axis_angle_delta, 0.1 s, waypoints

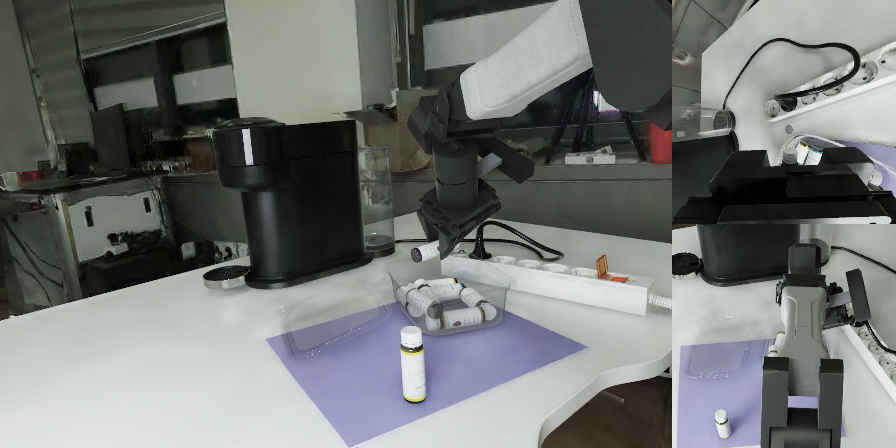R 607 -139 85, 44 -43 -79, -88 -4 -47, 21. Camera 71 313 294, 87 -45 -22, -47 -88 -9

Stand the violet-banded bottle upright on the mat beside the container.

position: 0.1 0.1 5.1; rotation: -0.07 -0.98 0.19 2.7; gripper: 0.8
